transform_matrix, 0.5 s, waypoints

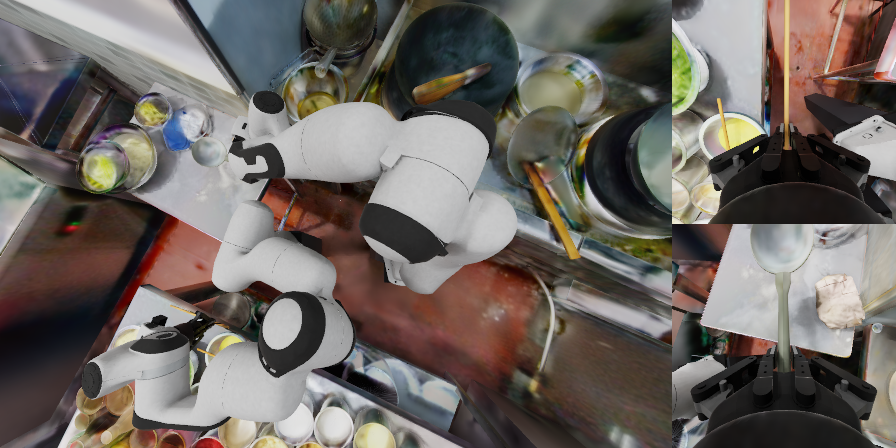R 306 292 141, -5 43 -90, 96 -23 -16, 22. L -275 464 115, 0 -7 -100, 96 -29 2, 7. Camera -8 -32 864, 12 7 -99, 1 -100 -7
right matrix: 0.274 0.961 -0.051 0.306 0.876 -0.227 0.425 0.292 0.397 -0.161 -0.904 0.141; gripper: 0.022
left matrix: 0.292 0.957 0.003 -0.275 0.954 -0.291 -0.066 0.464 -0.062 0.022 -0.998 0.115; gripper: 0.007

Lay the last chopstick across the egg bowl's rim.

right matrix: 0.246 0.962 -0.116 0.285 0.882 -0.173 0.439 0.399 0.402 -0.210 -0.891 0.108; gripper: 0.000
left matrix: 0.321 0.947 -0.013 -0.376 0.946 -0.321 -0.031 0.405 -0.034 -0.002 -0.999 0.108; gripper: 0.000
